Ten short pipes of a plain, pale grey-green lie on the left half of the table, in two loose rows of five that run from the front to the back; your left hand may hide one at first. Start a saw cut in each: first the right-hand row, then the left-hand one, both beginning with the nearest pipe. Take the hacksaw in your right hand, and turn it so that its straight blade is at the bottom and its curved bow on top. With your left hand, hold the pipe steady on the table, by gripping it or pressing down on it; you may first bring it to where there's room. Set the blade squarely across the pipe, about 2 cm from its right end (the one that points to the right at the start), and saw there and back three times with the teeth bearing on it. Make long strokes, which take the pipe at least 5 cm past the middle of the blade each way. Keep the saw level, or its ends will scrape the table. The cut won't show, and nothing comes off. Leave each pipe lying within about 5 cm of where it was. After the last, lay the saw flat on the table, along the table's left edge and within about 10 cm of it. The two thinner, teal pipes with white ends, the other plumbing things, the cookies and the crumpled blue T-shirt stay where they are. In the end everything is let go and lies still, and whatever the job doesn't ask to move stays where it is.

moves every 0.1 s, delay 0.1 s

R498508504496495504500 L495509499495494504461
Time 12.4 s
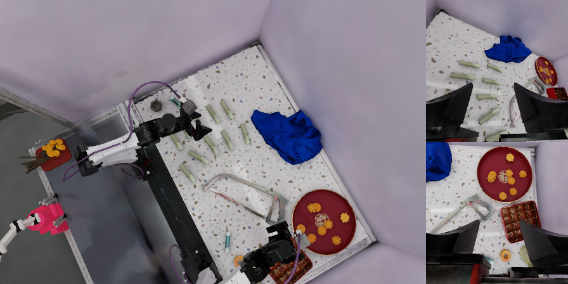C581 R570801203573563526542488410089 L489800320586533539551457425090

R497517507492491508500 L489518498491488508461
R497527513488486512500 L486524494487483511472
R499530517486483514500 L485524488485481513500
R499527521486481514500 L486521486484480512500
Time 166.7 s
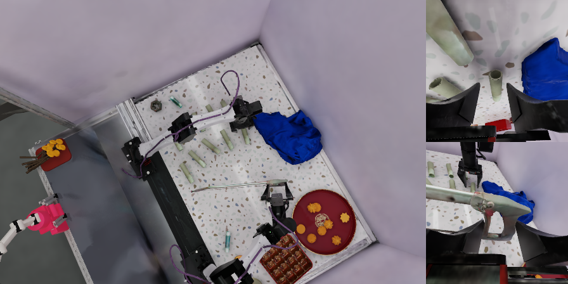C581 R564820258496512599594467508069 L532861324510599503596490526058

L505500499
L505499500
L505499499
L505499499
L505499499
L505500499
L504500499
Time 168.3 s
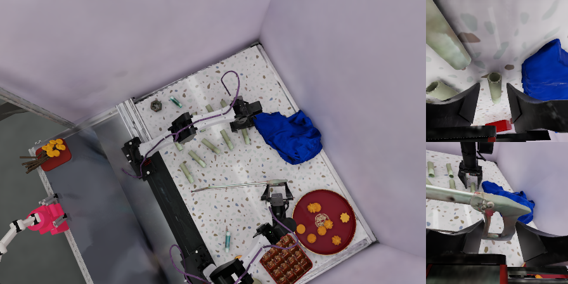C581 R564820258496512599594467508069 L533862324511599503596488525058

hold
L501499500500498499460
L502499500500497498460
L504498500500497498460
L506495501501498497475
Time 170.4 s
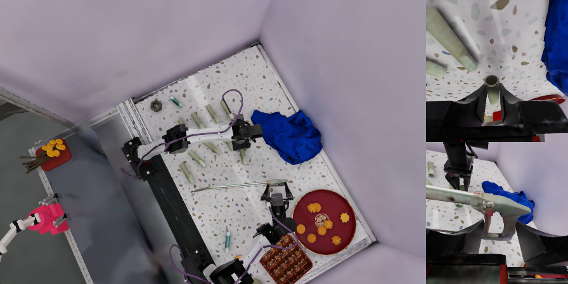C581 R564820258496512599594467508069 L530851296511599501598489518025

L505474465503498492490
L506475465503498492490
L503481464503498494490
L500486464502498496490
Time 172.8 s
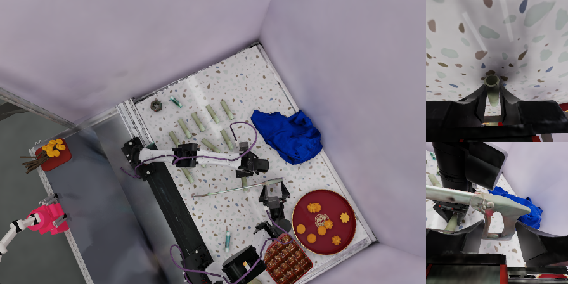C581 R562830260485500599592464514069 L533863268502600500599498513025

R506513496498505504490
R506513496498505504490
R506512496499504503490
R506510498499504503490
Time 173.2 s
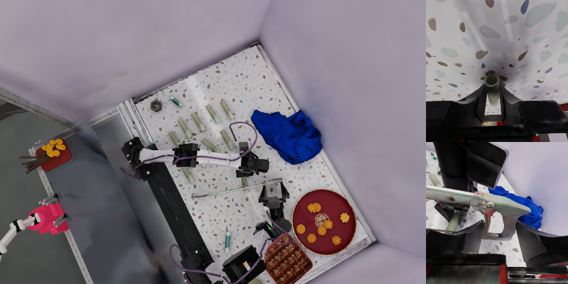C581 R562831259485501599593465515069 L533863268502600500599498515025

R505504499500503501490
R504499500
R502496501
R500496501
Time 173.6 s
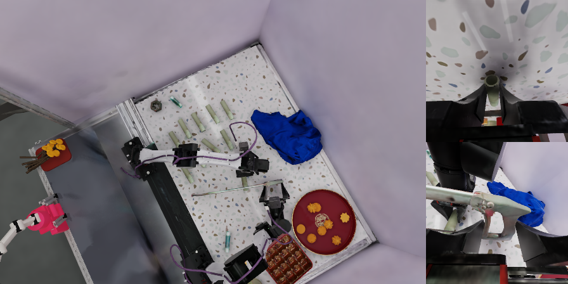C581 R563834258488502599594468512069 L533863268502600500599498515025

R500497500
R499497500
R499498500
R499498500 L500502500
R499498500 L500505499
L500504499
L500504500
L500504500
L500504500
L500504500
L500504500
L500504500
L500504499
L500504499
L500504500
L500504500
L499504500
L499504500
R501502499 L498504500
R501506498 L498504500
R501510498 L499504500
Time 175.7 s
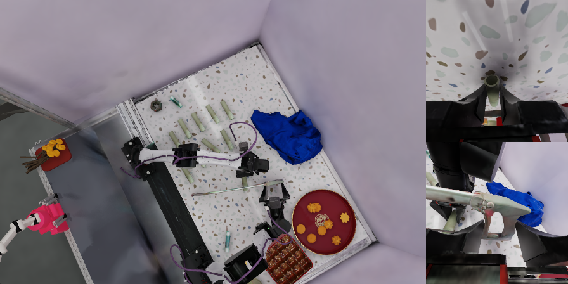C581 R564833258488501599594467511069 L533863268502600500599498515025

R501515498 L498504500
R500520498498500501490 L499504500
R499525498497500502490 L498504500
R507522499497501501490 L498504500
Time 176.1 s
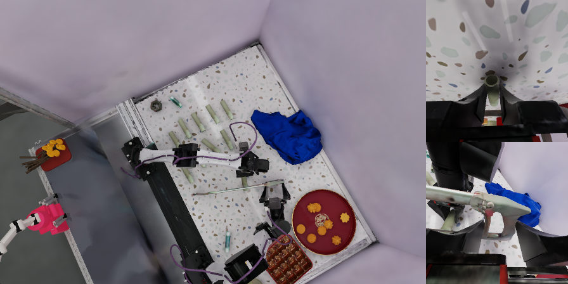C581 R564833258489500599593465511069 L533863268502600500599498515025

R517517500498502499490 L498504500
R532514502 L498504500
R544510504 L498504500
R546509506 L498504500
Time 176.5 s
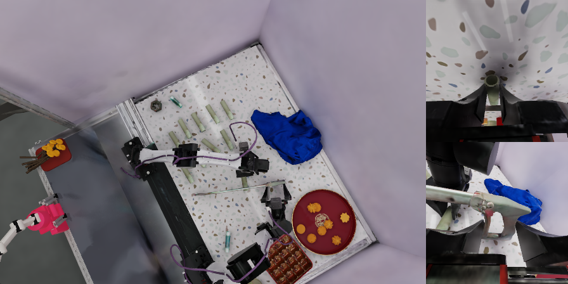C581 R568836258489501599593465510069 L533863268502600500599498515025

R546511505 L498504500
R543513506497499501490 L498504500
R540514507497498501490 L498504500
R542514507498498500490 L498504500
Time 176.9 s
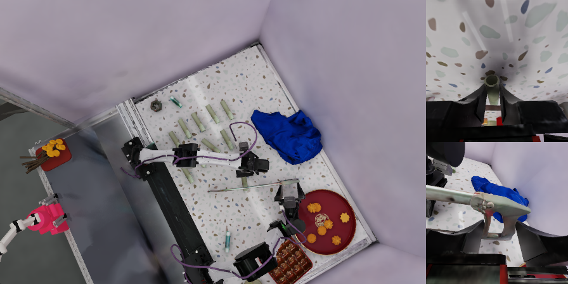C581 R583834260491499600592462508069 L533863268502600500599498515025

R544514505498499499490 L498504500
R541515504 L498504500
R534515504 L498504500
R526515504498499500490 L498504500
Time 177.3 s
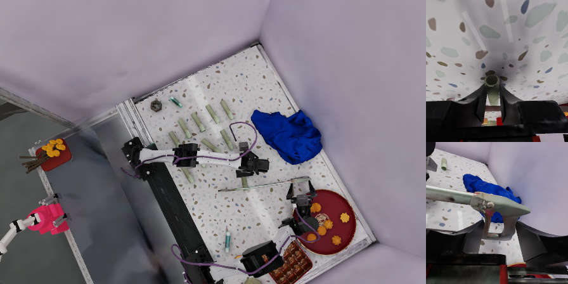C581 R595833262490499599592462509069 L533863268502600500599498515025

R504517507498496502490 L498504500
R485520509497494504490 L498504500
R467519505498496503490 L498504500
R455518501498497502490 L498504500
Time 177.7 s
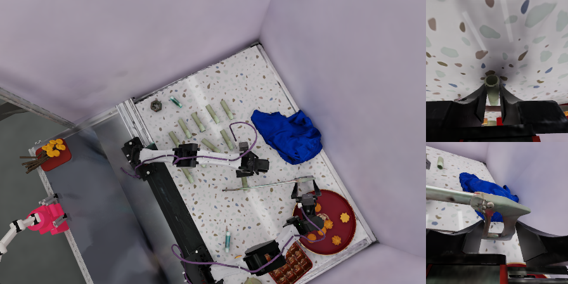C581 R598835262490499599593465509069 L533863268502600500599498515025

R454510500 L498504500
R453494504502497492490 L498504500
R452493504502497492490 L498504500
R455495501501498493490 L498504500
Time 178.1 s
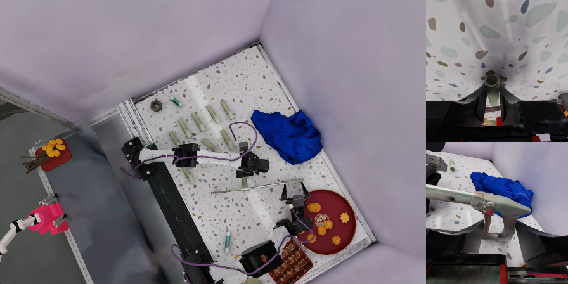C581 R586840260490501599596474510069 L533863268502600500599498515025

R454496500501498493490 L498504500
R453498500501498493490 L498504500
R455501500500498495490 L498504500
R463502501500498495490 L498504500
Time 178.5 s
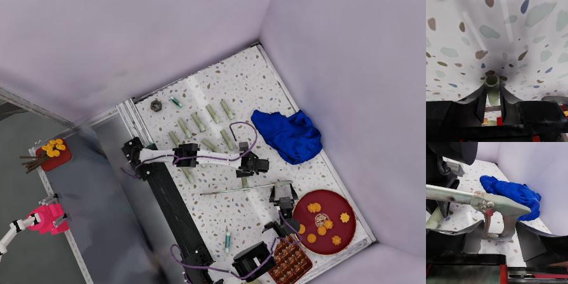C581 R573838258490501599595472510069 L533863268502600500599498515025

R472504501500499495490 L498504500
R493503501500501494490 L498504500
R510502501500503493490 L498504500
R526504504499502495490 L498504500
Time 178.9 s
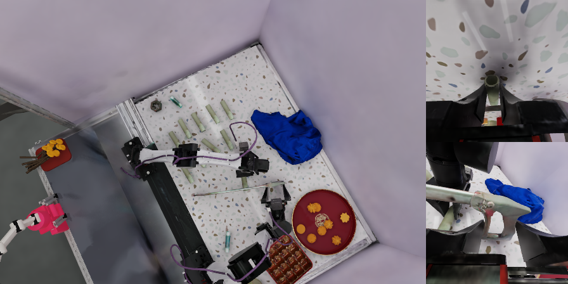C581 R566837257489500599594468510069 L533863268502600500599498515025

R540504506499501495490 L498504500
R545506507499500496490 L498504500
R548512505 L498504500
R544517505497500501490 L498504500
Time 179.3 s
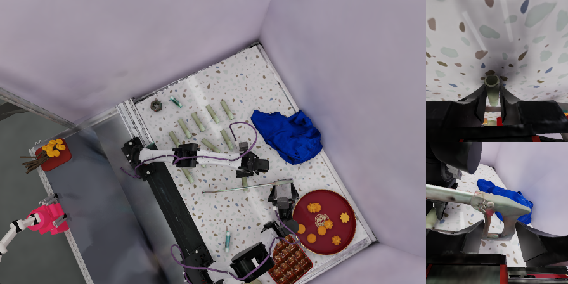C581 R576833259491498600592461508069 L533863268502600500599498515025

R539516507497499502490 L498504500
R541514508498499500490 L498504500
R545513506498500499490 L498504500
R544514504 L498504500
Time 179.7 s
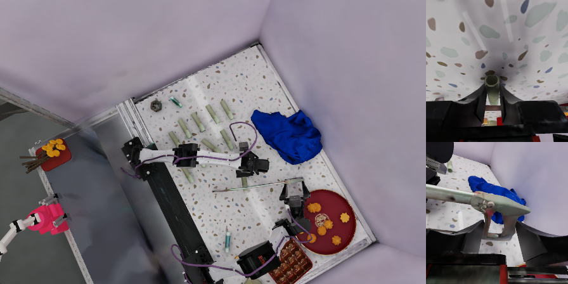C581 R588833261489498599592461509069 L533863268502600500599498515025

R536514503498500499490 L498504500
R527515504498499499490 L498504500
R503518507497496501490 L498504500
R484520509497494503490 L498504500
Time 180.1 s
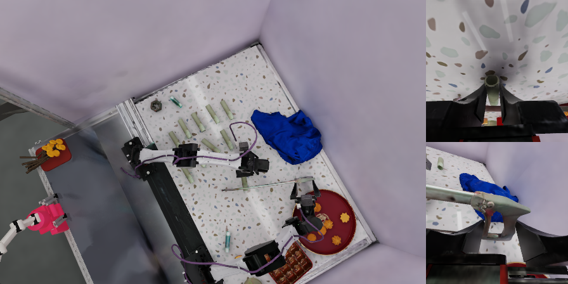C581 R598833262490498599592462509069 L533863268502600500599498515025

R467519505497496503490 L498504500
R455518501498497502490 L498504500
R454509501 L498504500
R453493504502497492490 L498504500
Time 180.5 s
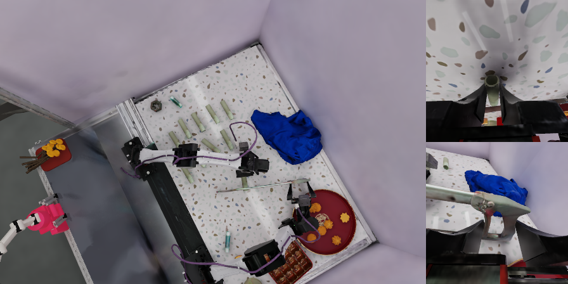C581 R592840260490501600596473510069 L533863268502600500599498515025

R453494504502497492490 L498504500
R455496501501498493490 L498504500
R454497500501498493490 L498504500
R453498500501498493490 L498504500
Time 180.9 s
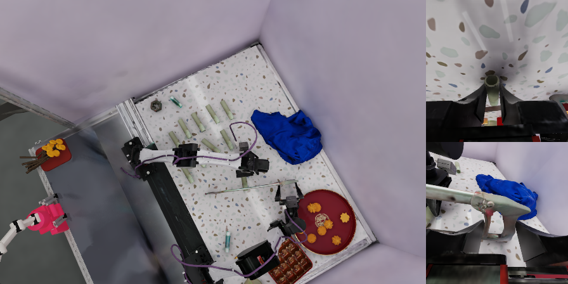C581 R579839259489501599596473511069 L533863268502600500599498515025

R454501500500498494490 L498504500
R462503501500498494490 L498504500
R472504501500499495490 L498504500
R494504501500501494490 L498504500
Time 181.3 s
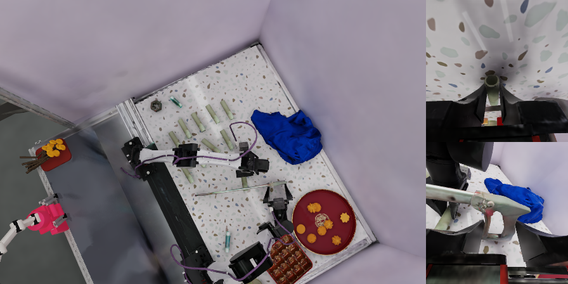C581 R567837257489500599594469511069 L533863268502600500599498515025

R510504501500503494490 L498504500
R527505504499502495490 L498504500
R540505507499501495490 L498504500
R545507507499501496490 L498504500
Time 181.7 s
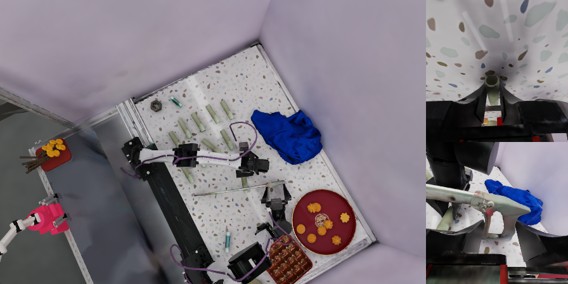C581 R568835258488499599593465510069 L533863268502600500599498515025

R548512505 L498504500
R544516504497500501490 L498504500
R541515507497499501490 L498504500
R544514507498500499490 L498504500
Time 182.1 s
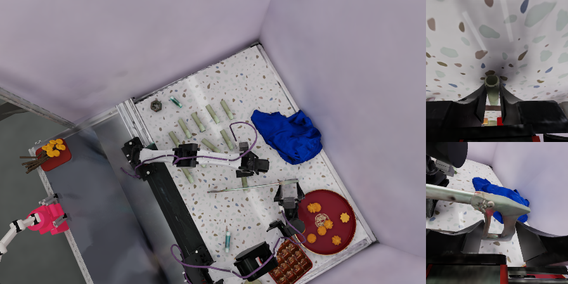C581 R582834260490498599592462509069 L533863268502600500599498515025

R547514505498501498490 L498504500
R543515504 L498504500
R536515504498500499490 L498504500
R527515505 L498504500
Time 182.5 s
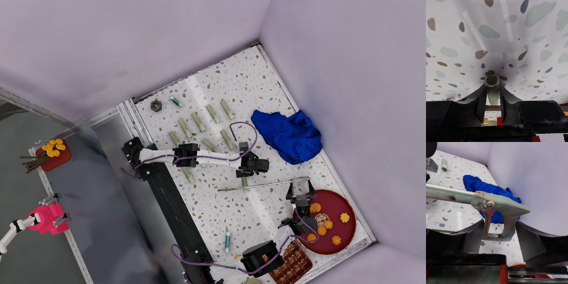C581 R595833262490498599592462509069 L533863268502600500599498515025

R505518507498496501490 L498504500
R486520508497494503490 L498504500
R468518504498496502490 L498504500
R456518501498497501490 L498504500
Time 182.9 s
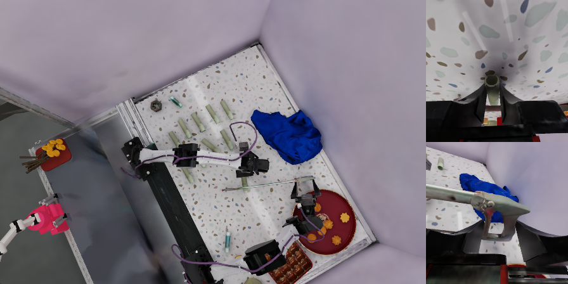C581 R598835262489498599593464509069 L533863268502600500599498515025

R454512500 L498504500
R453495504501497492490 L498504500
R452493504502497491490 L498504500
R454495502502498492490 L498504500
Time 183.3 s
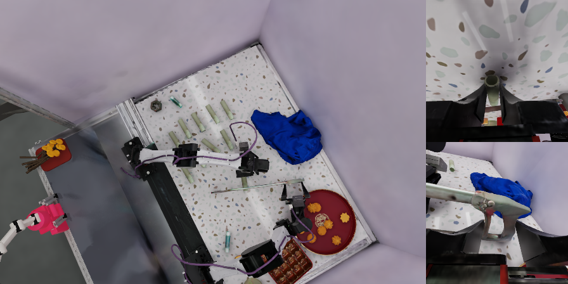C581 R586840260490501599596473510069 L533863268502600500599498515025

R454497500501498493490 L498504500
R454499500501498494490 L498504500
R455501500500498495490 L498504500
R462502501500498495490 L498504500
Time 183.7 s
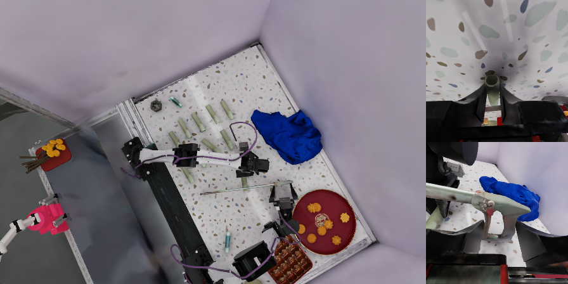C581 R573838258490500599595471510069 L533863268502600500599498514025

R471504501500499495490 L498504500
R483504501499500497490 L498501500
R492503500498501499490 L498498500
R494492502497500502490 L498494500
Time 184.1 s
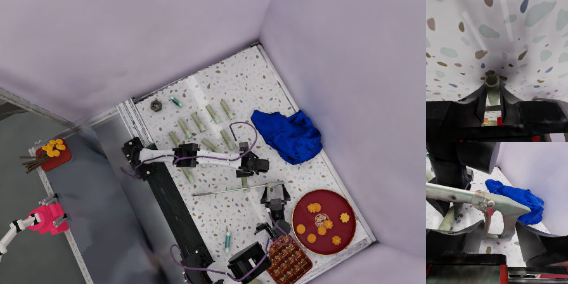C581 R565837257489499599594468510069 L533863268502600500599498514025

R494480502496499503490 L499489500
R494481502496499503490 L500489500
R495475503498499501490 L500487500
R497478504499500499490 L499485500
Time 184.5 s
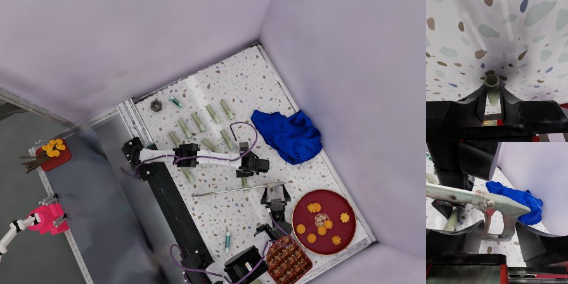C581 R565832256489501599595469511069 L533863267501600500599499514025

R498482505499499499490 L499484500
R499481506500499498490 L499484500
R500479506 L501483501
R501479507501499497490 L501483502
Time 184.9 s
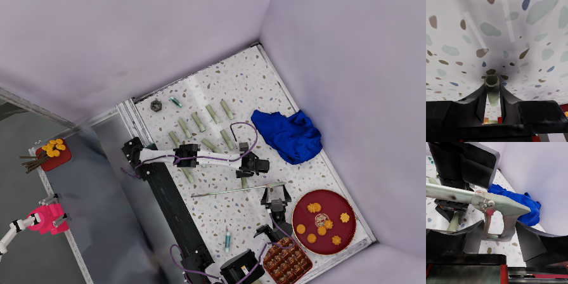C581 R564828256489501599595470511069 L532863267500600500599500514025

R501479507502499496490 L502483502
R500480507502499496490 L501484502
R500481507502499496490 L501483502
R500480507501500497490 L501484502
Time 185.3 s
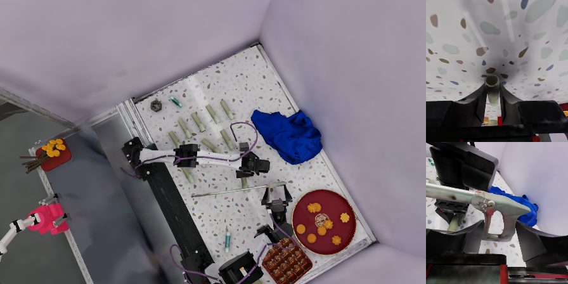C581 R564825256489501599594468510069 L532862267500600500599500514025

R500480507501500497490 L501484502
R500483507501499497490 L502484502
R501486507501500497490 L501485502
R501489507 L501486502
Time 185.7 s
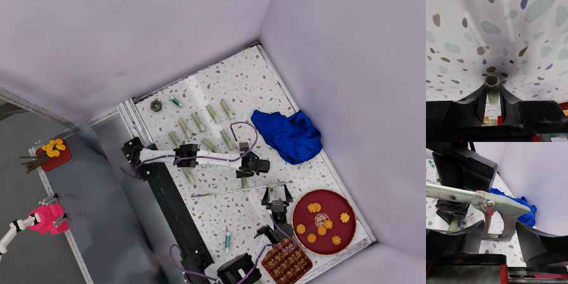C581 R564822256489500599594468510069 L533861267500600500599499514025

R501491506 L500491502
R501491506 L500493502
R501491506 L502493501
R501492504 L502494501
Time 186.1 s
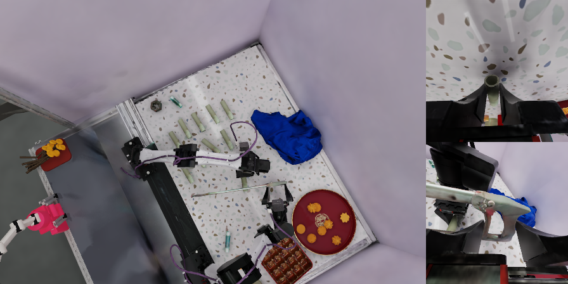C581 R564821257489500599594467511069 L532859267500600500599500514025

R501495502 L502495501
L502496501
L501497501
L501497501
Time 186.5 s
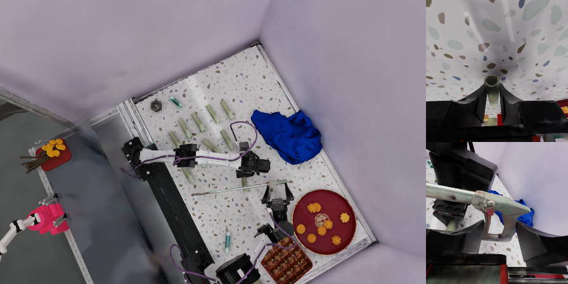C581 R564820258489500599593466510069 L532859267500600500599500514025

L501497501
L501497501
L501497501
L501497501
L501497500
L501498500
L501498500
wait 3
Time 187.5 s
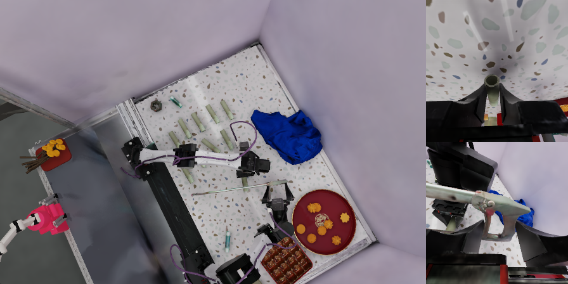C581 R564820258489500599593466510069 L533858267501600500599499515025

hold
hold
L499502500
L499502500
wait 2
L504492504501501494490
L509483508502501488490
L505470513502501485490
L505456518502502483490
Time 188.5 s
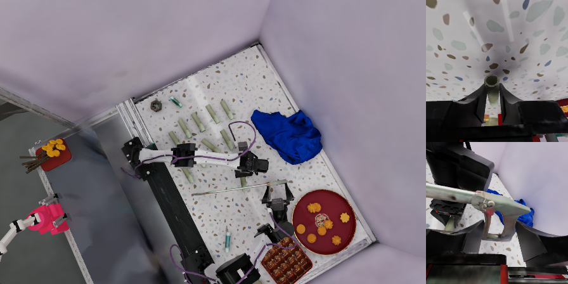C581 R564820258489500599593466510069 L531858267503600500599497515025

L503458528502502485490
L501467537503502488490
R499513494493501503490 L500486543503501494490
R498527488485502505490 L501497546502500498490
